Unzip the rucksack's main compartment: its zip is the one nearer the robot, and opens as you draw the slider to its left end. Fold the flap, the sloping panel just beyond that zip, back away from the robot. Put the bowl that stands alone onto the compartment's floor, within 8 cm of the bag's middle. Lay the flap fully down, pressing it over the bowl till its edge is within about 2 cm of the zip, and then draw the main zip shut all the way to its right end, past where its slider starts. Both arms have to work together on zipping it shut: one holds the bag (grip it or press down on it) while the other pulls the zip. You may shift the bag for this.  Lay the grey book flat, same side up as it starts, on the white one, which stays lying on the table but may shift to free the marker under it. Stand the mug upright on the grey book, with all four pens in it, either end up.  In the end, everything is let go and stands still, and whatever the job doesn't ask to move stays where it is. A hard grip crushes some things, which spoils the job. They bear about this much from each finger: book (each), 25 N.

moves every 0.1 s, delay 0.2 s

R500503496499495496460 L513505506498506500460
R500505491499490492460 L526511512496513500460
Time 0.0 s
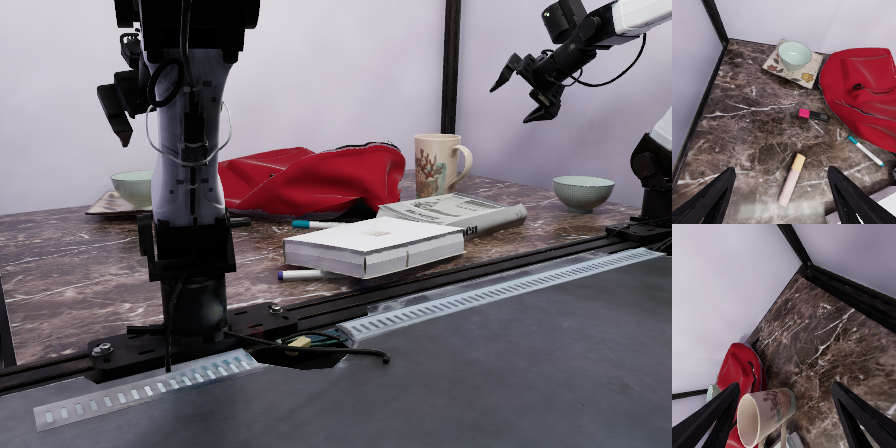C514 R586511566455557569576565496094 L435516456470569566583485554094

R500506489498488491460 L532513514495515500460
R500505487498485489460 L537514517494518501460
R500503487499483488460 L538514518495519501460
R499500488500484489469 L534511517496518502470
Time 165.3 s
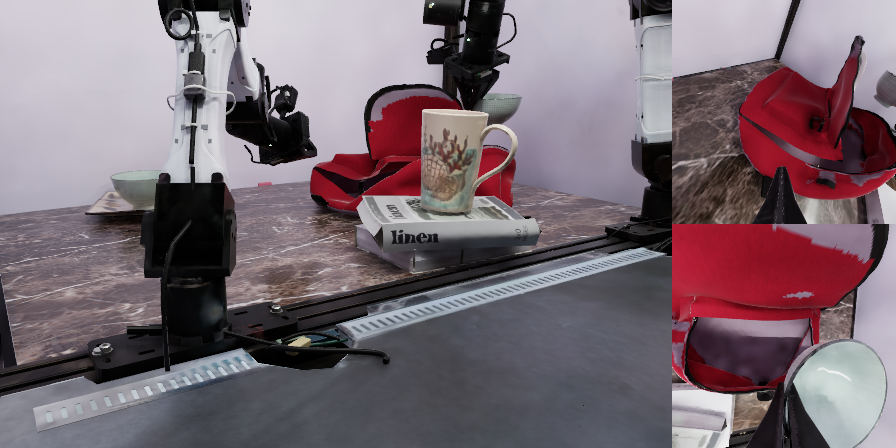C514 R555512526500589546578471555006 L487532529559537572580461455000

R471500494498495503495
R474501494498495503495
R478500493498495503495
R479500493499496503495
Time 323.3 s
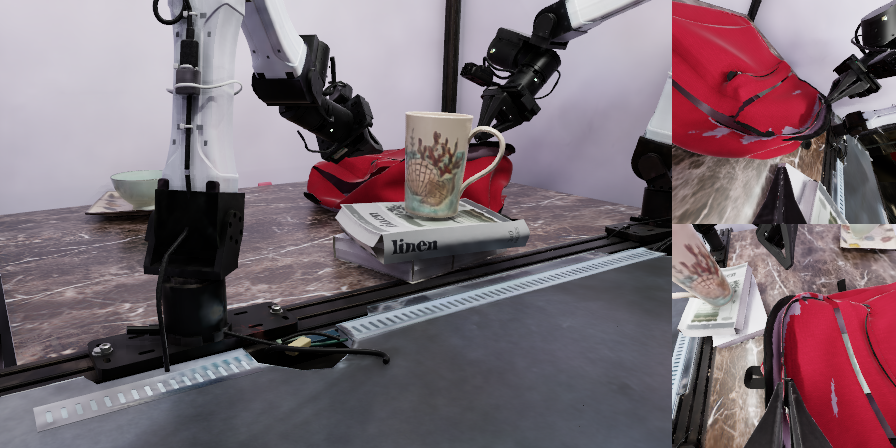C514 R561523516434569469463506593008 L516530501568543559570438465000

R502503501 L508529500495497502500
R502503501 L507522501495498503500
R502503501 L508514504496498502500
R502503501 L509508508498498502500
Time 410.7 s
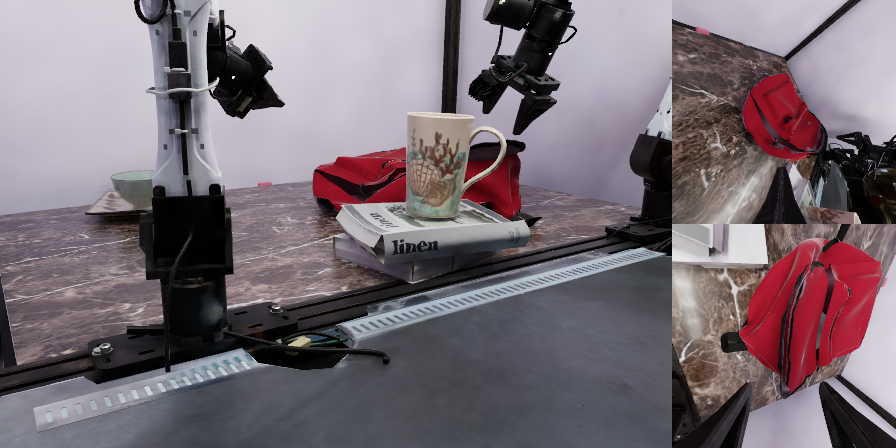C514 R568516506472589537444454569069 L474507503558541571565425490000

R495493503504500507500
R496493503504500506500
R496494503504500506500
R496494502503500506500
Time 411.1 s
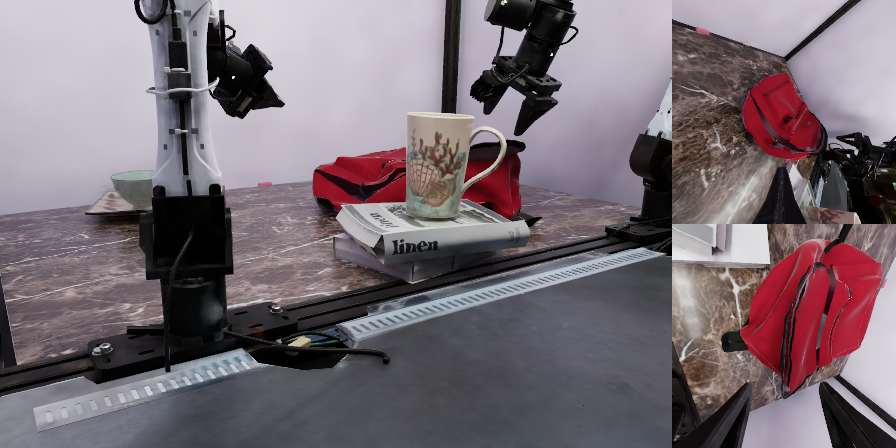C514 R568516506471588538445452568069 L474507503558541571565425490000

R496496502502500504500
R497498501
R498500501
hold
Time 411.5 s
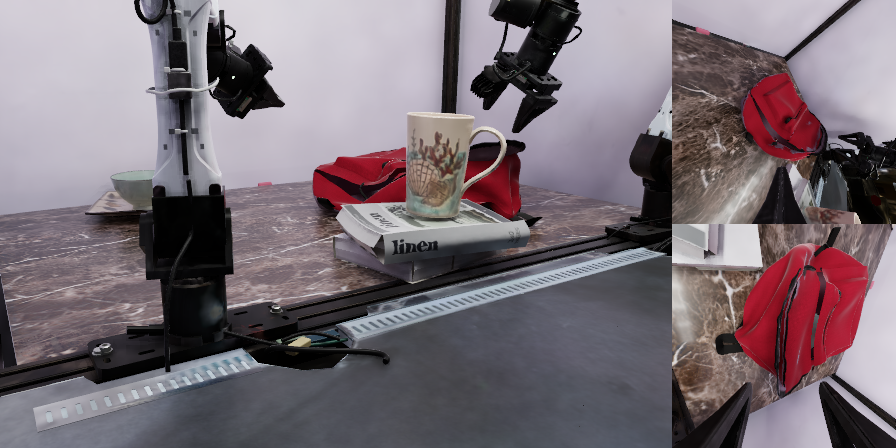C514 R567515507467586540447449567069 L474507503558541571565425490000

hold
hold
hold
hold
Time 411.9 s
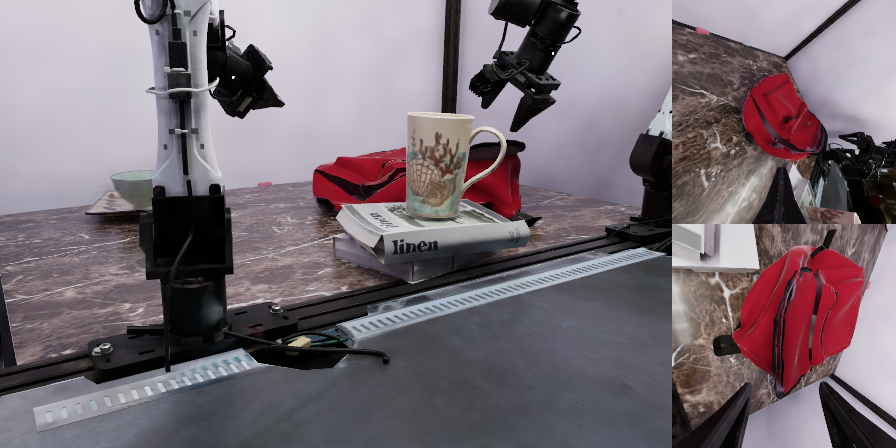C514 R567515507466585540447448567069 L474507503558541571565425490000

R487508501500498505500
R473515502500496510500
R470515502500496512500
R475517506500496509500
R481520510499497504500
R488517509
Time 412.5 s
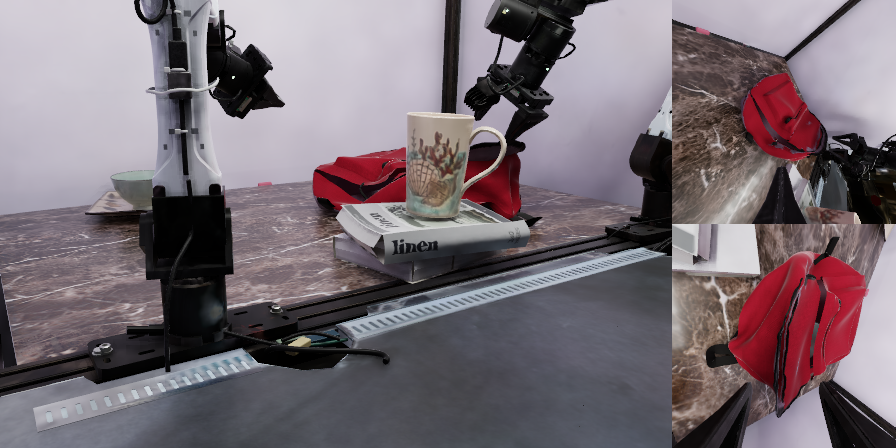C514 R562521507461583540447444564069 L474507503558541571565425490000

R492515512498499498500
R493511514498499497500
R495509513498500497500
R495507513498501497500
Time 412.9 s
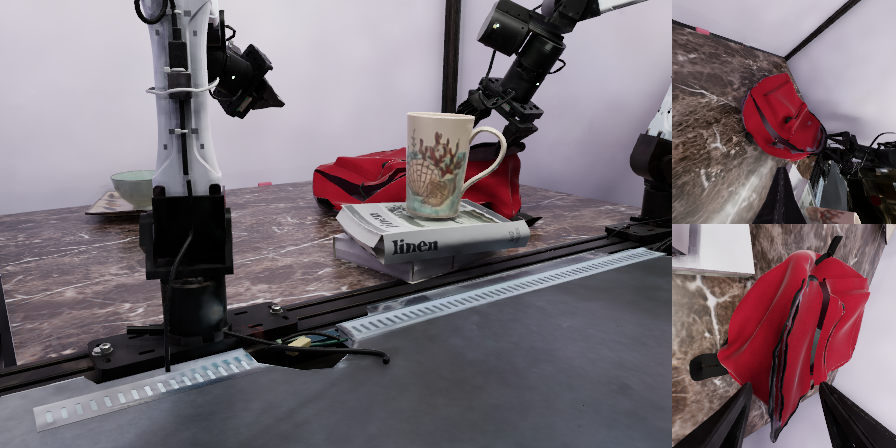C514 R561526511462583540446445563069 L474507503558541571565425490000

R493504511497501499500
R493501513497502500500
R492498510497502501500
R490495508498501502500
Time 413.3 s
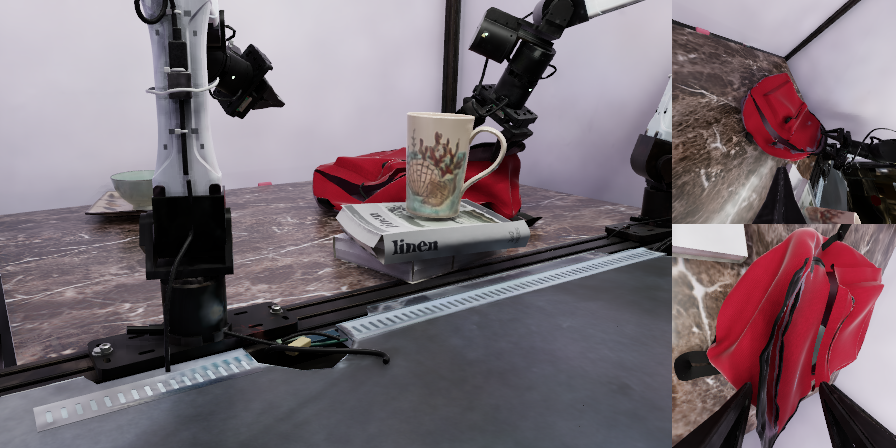C514 R561529515467585540444448565069 L474507503558541571565425490000

R489495509
R489495512498502502500
R489496513498503502500
R489497514499503502500
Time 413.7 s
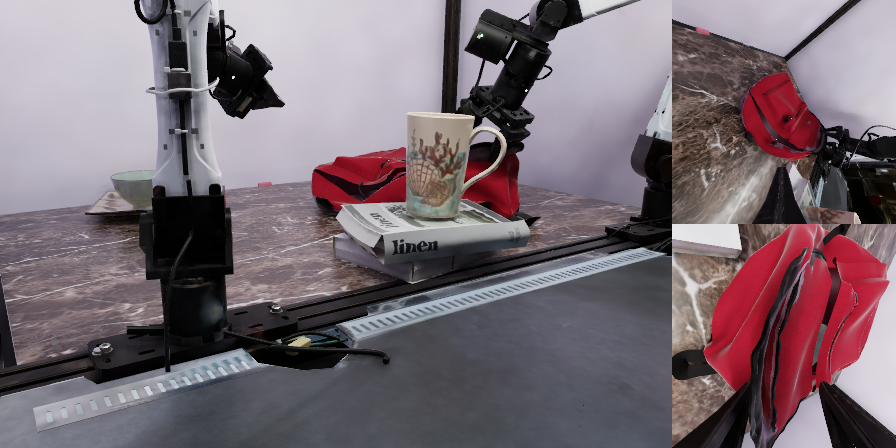C514 R560529516467586540444448565069 L474507503558541571565425490000

R490497511499503502500
R491497508
R492498507
R493498506
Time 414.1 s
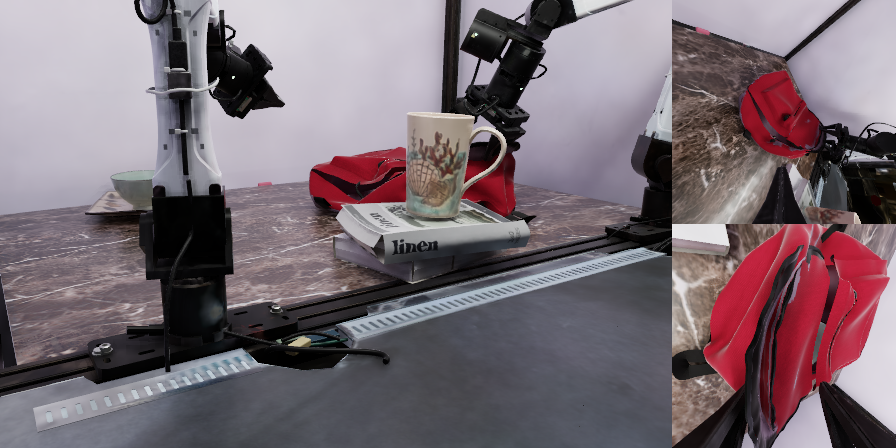C514 R559528518468586540445449566070 L474507503558541571565425490000

R493498506
R493498506
R494498505
R495498503
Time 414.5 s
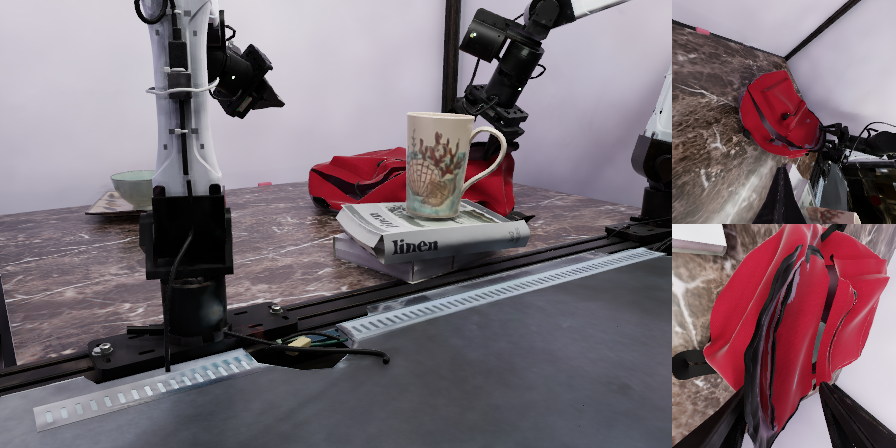C514 R558528519468586540445449566070 L474507503558541571565425490000

R497499501
R497499501
R497499500
R498499500
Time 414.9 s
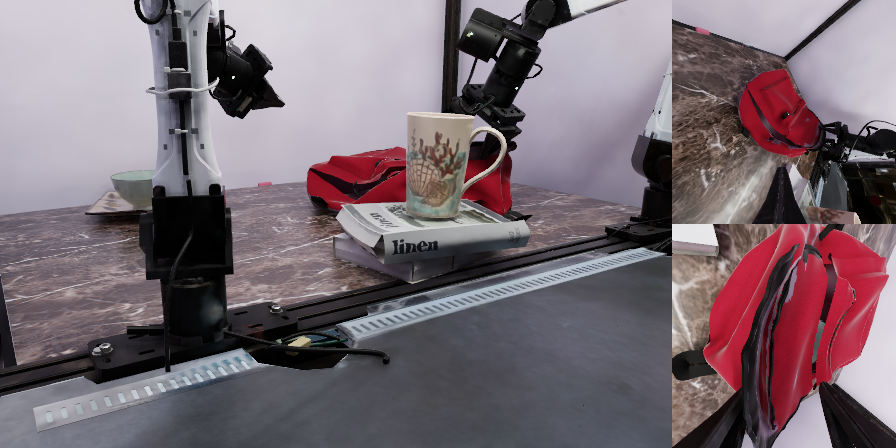C514 R558528519468586540446449567070 L474507503558541571565425490000

R498499500
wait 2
R505496498499499497500
R511492497499499494500
R508485499499498494500
R505479502499497495500
R503479506499497495500
R501480509499496494500
